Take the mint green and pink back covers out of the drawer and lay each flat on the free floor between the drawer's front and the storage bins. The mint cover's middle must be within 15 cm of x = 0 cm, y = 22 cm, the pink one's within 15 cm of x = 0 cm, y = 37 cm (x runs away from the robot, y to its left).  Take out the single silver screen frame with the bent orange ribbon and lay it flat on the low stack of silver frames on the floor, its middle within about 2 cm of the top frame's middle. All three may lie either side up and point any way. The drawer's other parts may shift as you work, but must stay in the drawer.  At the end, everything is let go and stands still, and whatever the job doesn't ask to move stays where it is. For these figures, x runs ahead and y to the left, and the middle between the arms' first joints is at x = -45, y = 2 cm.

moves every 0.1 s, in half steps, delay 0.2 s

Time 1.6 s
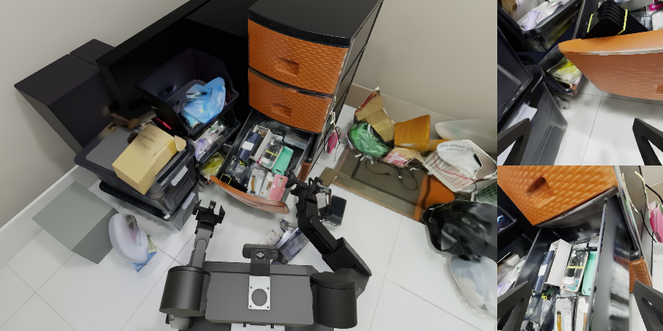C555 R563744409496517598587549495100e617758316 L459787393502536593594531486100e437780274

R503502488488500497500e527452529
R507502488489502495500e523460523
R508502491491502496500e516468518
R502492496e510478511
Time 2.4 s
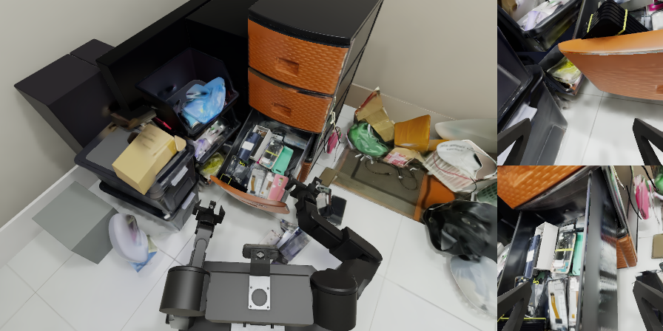C555 R563749406498532595586548486100e622748324 L459787393502536593594531486100e437780274

R504490502
R504492500
R503496499
hold
hold
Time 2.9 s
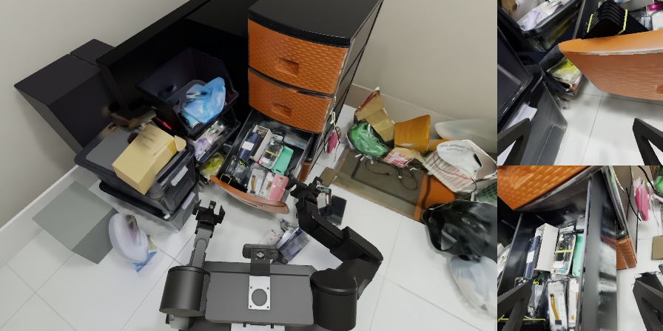C555 R564748406498531595587548486100e623746325 L459787393502536593594531486100e437780274

hold
R472502510491494496500
R443508521482488492500
R424500530483484493500
R443506521488490497500
R446520518486492496500
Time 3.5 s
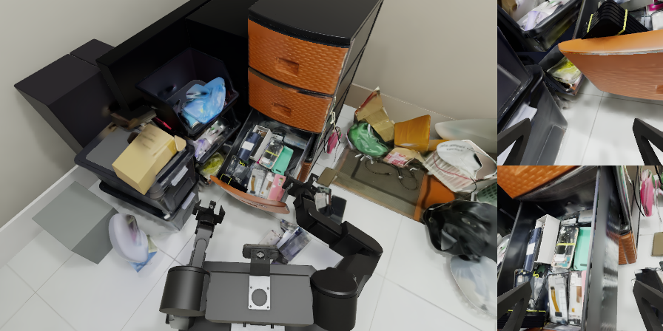C555 R556747408493539592589543488100e620742332 L459787393502536593594531486100e437780274

R440530522481490494500
R421522531479486493500
R444512524486492496500
R451518527488494493500
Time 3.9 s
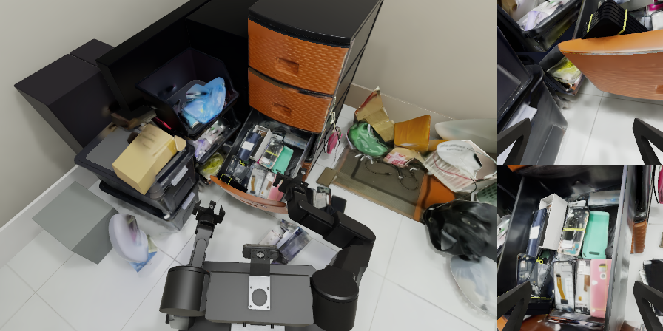C555 R547751411489549587592539490100e615737340 L459787393502536593594531486100e437780274

R444536528482494492500
R428534534481492489500
R445522526487494494500
R455530528488496493500
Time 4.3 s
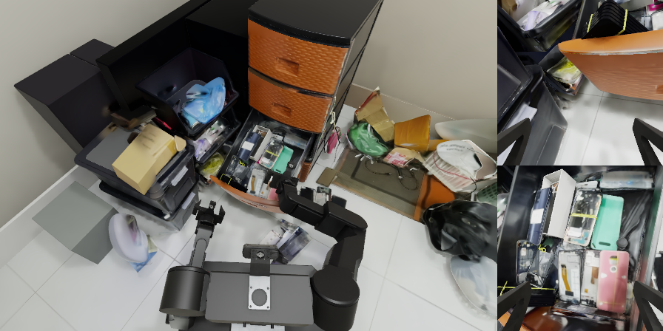C555 R535755416487560579594532491100e606731350 L459787393502536593594531486100e437780274

R454546530483496488500
R440548537484494487500
R453530528489496491500
R469540530489502491495
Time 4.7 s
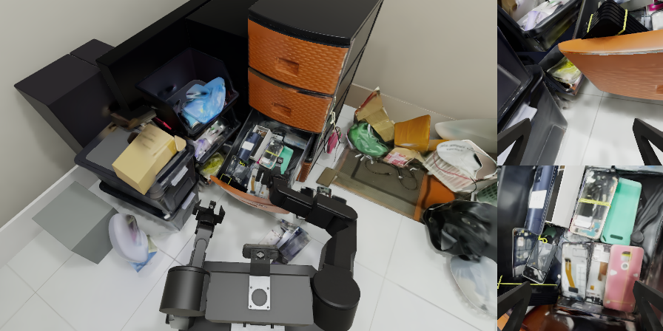C555 R526761422487568573597525494100e596727356 L459787393502536593594531486100e437780274

R471552537488502488495
R461562540487502485500
R470540528491502490500
R480546526492504488500
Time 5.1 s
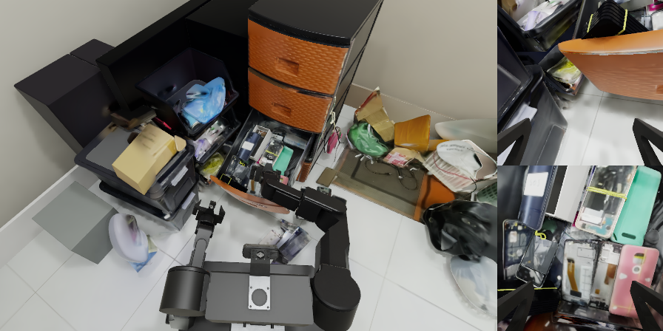C555 R520770428492573567598518493094e586725360 L459787393502536593594531486100e437780274

R485556530493506486500
R478562530493506486500
R481546518495504491500
R494540515495506491500
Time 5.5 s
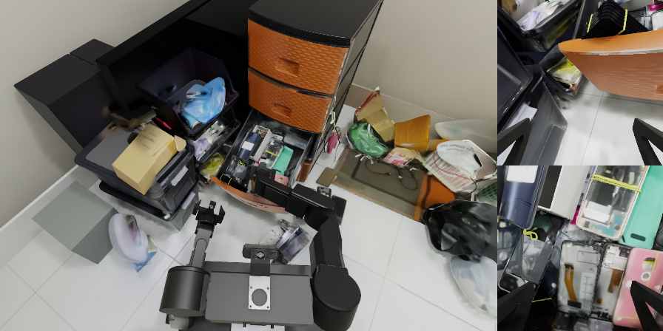C555 R517778434499577564599510490094e576724363 L459787393502536593594531486100e437780274

R497540512497506492500
R490538509497504492500
R486534503498502495500
R491534500498502495500
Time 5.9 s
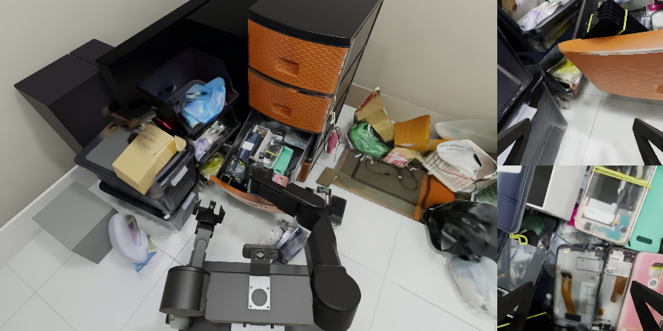C555 R517783438504577563599505487094e568724363 L459787393502536593594531486100e437780274

R491534496495502496500
R489534495495502496500
R486532496
R487532494497502497500
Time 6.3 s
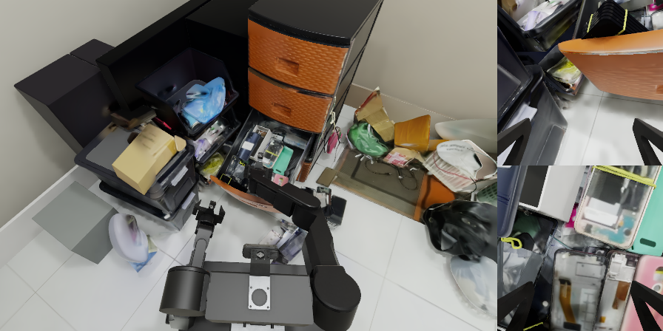C555 R517786439507577563599503485094e564725363 L459787393502536593594531486100e437780274

R491530492
R487522490
R487518490
R487516490
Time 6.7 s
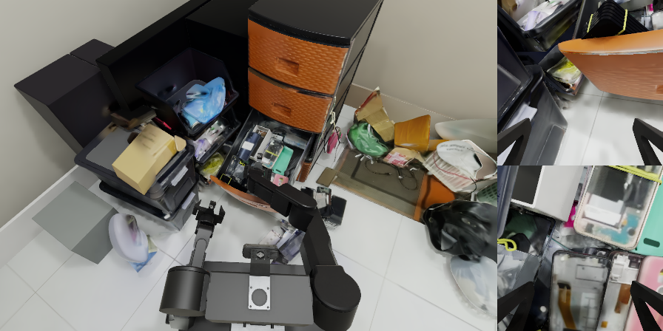C555 R517789440509578563599502484094e561725363 L459787393502536593594531486100e437780274

R486516487
R483514488
R487514490
R495506496
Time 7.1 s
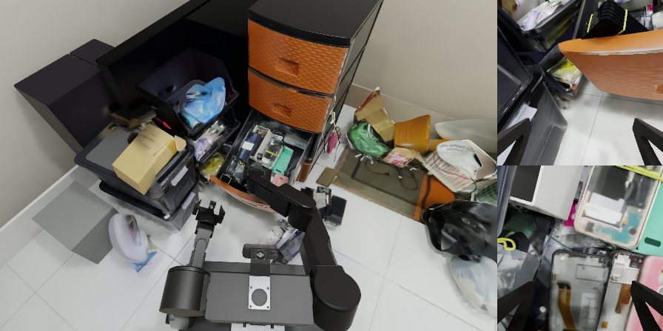C555 R516790440509578562599501484094e561726363 L459787393502536593594531486100e437780274

hold
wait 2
R502518505498494495500
R502530512496490494500
R509532510497494492500
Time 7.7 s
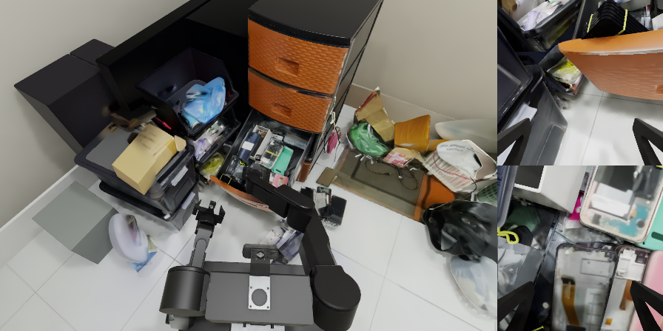C555 R515791440508578562599501487094e559726362 L459787393502536593594531486100e437780274

R508522508498496495500
R507520505
R504518506
R502518505
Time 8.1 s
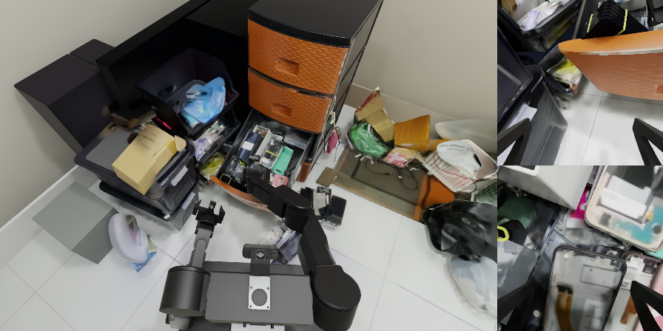C555 R516796442508579561600497491094e556726362 L459787393502536593594531486100e437780274

R500516504
R502514505
R504514506
R503512503
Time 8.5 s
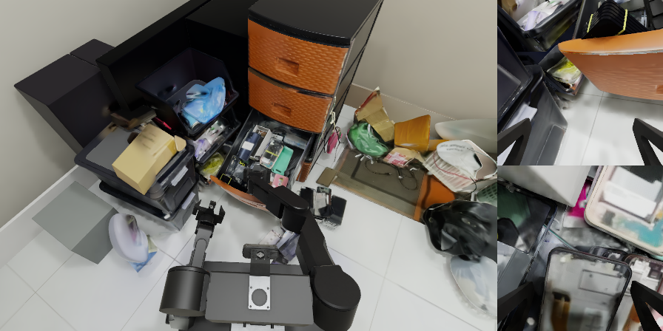C555 R516799443508579561600497492094e553727361 L459787393502536593594531486100e437780274

R502506501
hold
R494500498
R494500498
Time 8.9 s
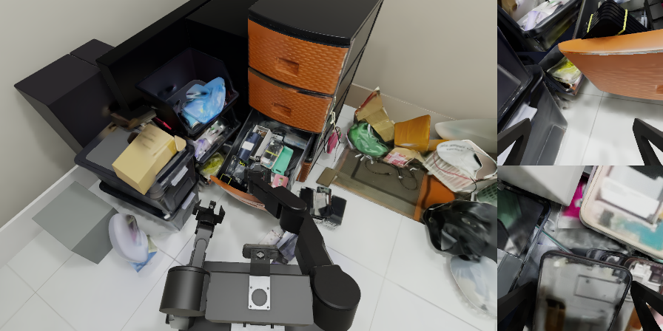C555 R517800444509579561600496491094e552727361 L459787393502536593594531486100e437780274

R492500499
R494500499
R496500498
hold
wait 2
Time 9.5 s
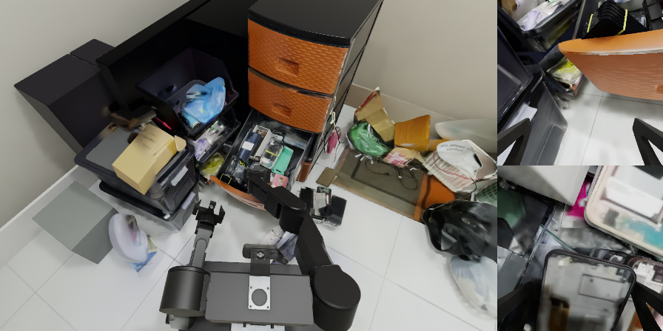C555 R516800444508579561600496492094e551727361 L459787393502536593594531486100e437780274

R504500502500502500466
R504500502500502500466
R500500500500500500480
R500500500500500500480
R500500500500500500480
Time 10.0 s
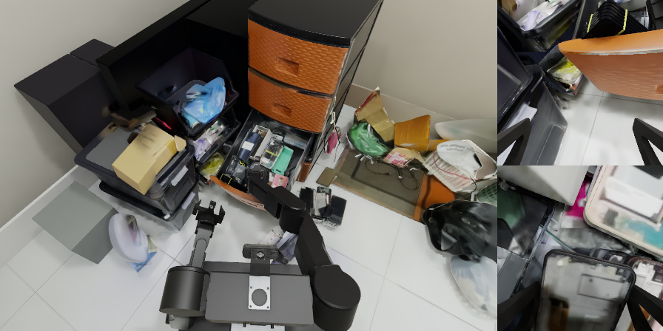C555 R517800444508579561600497491081e552727361 L459787393502536593594531486100e437780274

R502496501
R504492500
R510486502
R514480504
R524472506
R532468507
R535454509
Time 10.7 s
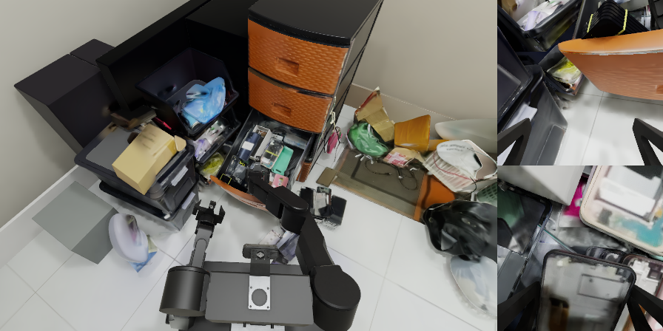C555 R518799442508579560600497491081e556727361 L459787393502536593594531486100e437780274

R535438509502498501490
R526406505496496505490
R519384497489496504490
R507410503498494504490
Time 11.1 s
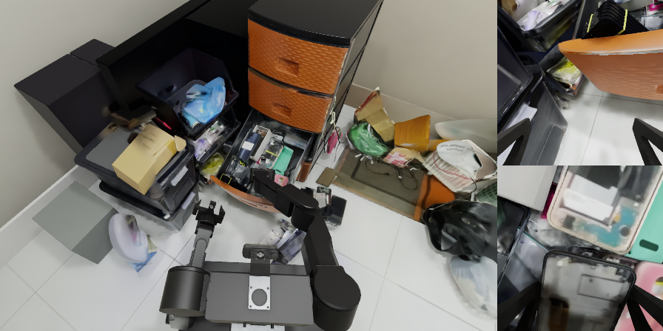C555 R525792441508583555599498489081e565724363 L459787393502536593594531486100e437780274

R498452510506494501490
R499496497
R505504498
R503502499
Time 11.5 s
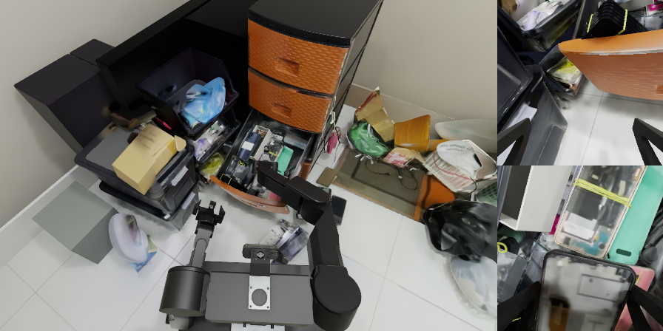C555 R526780442505583555600500491081e572717365 L459787393502536593594531486100e437780274

R504502500
R504502500
hold
R504500500
hold
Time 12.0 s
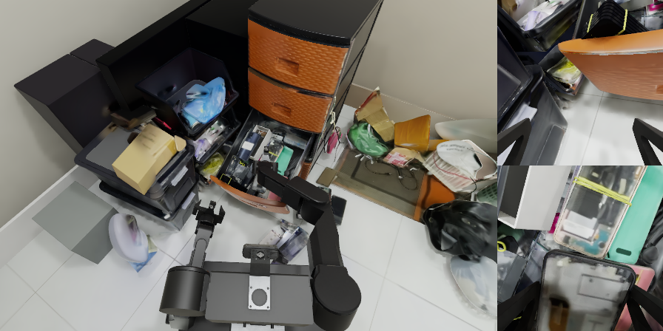C555 R526780441506583555600499491081e572717365 L459787393502536593594531486100e437780274

hold
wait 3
R507460483494484498490
R515422470488470493490
R524386475495462491490
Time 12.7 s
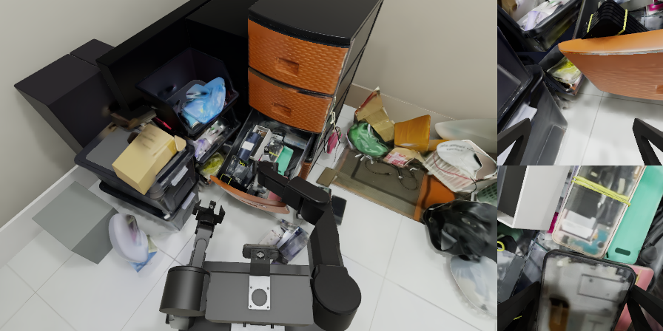C555 R526781440505585553600499493081e574715365 L459787393502536593594531486100e437780274

R516376479498462495490
R509400460493460495490
R509418454492460492490
R515424454492462492490
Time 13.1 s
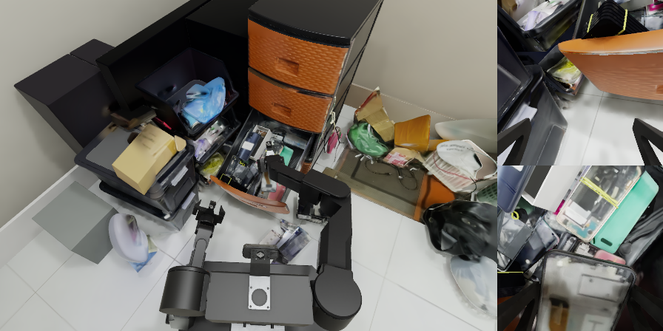C555 R531762431496590543597494522081e589700365 L459787393502536593594531486100e437780274

R516422457494462493490
R519434456496462494490
R520444454498462495490
R518458449498462495490
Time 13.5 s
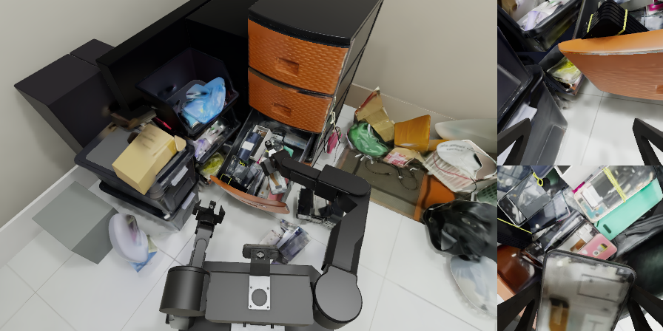C555 R534750421489593535587492549081e601690361 L459787393502536593594531486100e437780274

R517464446499462497490
R518476444501462498490
R520486443501462498490
R522496440503462497490
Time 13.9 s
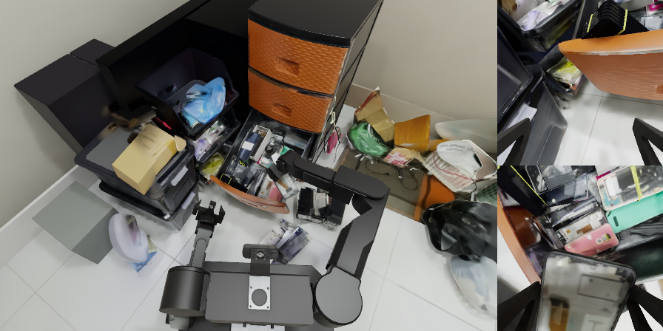C555 R538745410482594528570492571081e611685356 L459787393502536593594531486100e437780274

R520500439505464498490
R513498460504478500490
R510502461505478498490
R512510446505468498490
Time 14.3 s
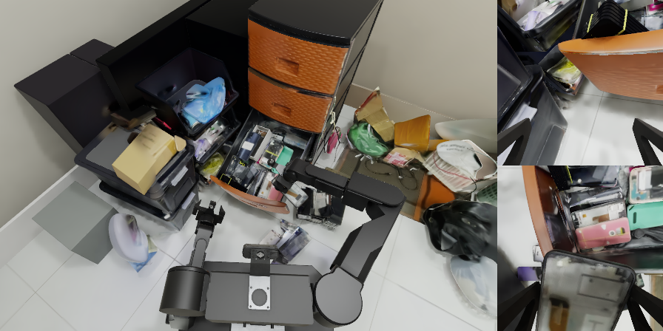C555 R543746398478595523551491585081e620684350 L459787393502536593594531486100e437780274

R514512452503476499490
R518516453504478500490
R511524444505470498490
R513526445501476498490
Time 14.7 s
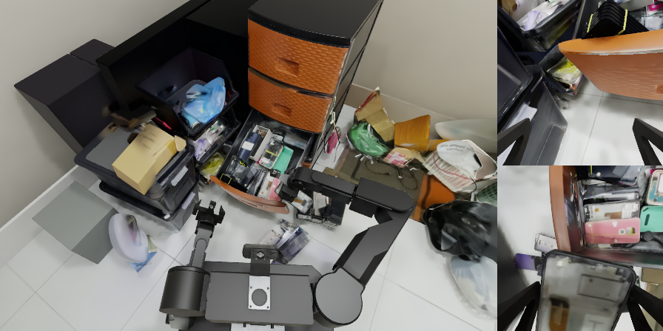C555 R545748390474594523534487593081e626684345 L459787393502536593594531486100e437780274

R510530448501474498490
R511532446504468500490
R510528456502478501490
R510534456501478498490
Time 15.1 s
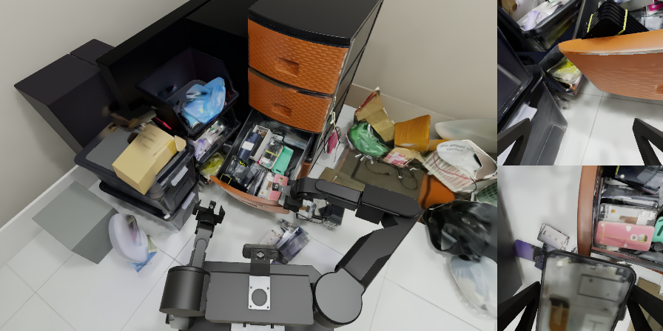C555 R547753379471594519513484598081e630686341 L459787393502536593594531486100e437780274

R505536454505466498490
R503550447502462501490
R502556455502462501490
R491560466503464499490
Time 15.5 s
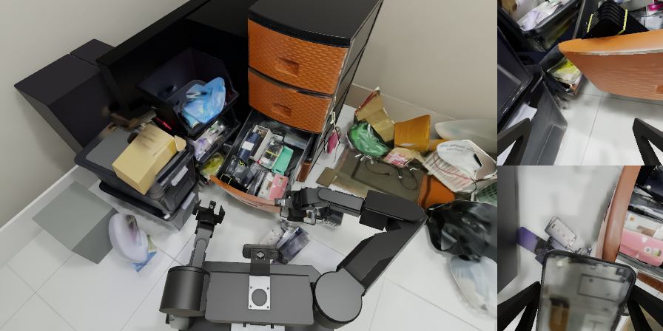C555 R548760371468593515494482598081e632689339 L459787393502536593594531486100e437780274

R484564471504466502490
R481546479499478502490
R474548484500482500490
R467554490506474502490
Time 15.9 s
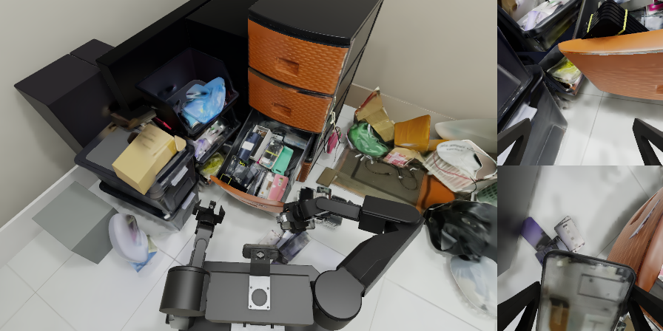C555 R548772362464593508469480593081e632695340 L459787393502536593594531486100e437780274

R467564481501474503490
R468566484499476502490
R467566490501476503490
R463570490502476501490
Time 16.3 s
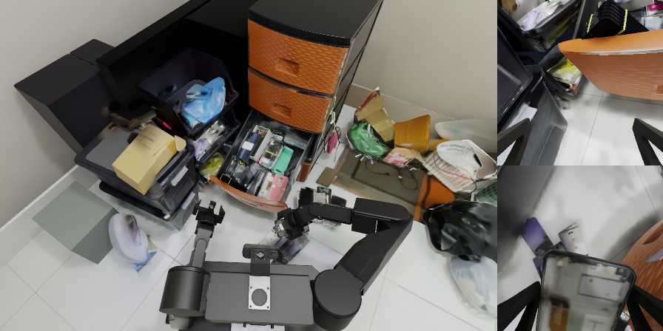C555 R543783359461592504453476585081e627702344 L459787393502536593594531486100e437780274

R475548491500484500490
R476548494500484500490
R473558501504480502490
R466576494500478500490
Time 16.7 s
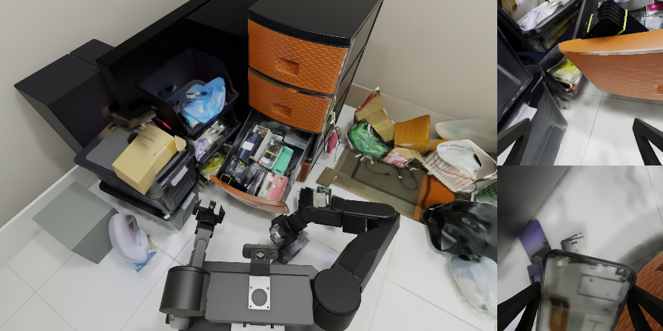C555 R539792357459591500443474578081e622708347 L459787393502536593594531486100e437780274

R474556491500484500490
R478554499501484498490
R480564506502480496490
R472578503501478494490
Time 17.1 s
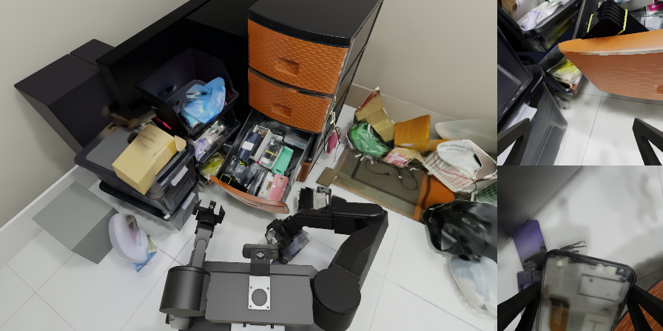C555 R535804355459591496432472568081e614716351 L459787393502536593594531486100e437780274

R478558499501484494490
R482556505500488489490
R481564509503484484490
R475572507504482482490
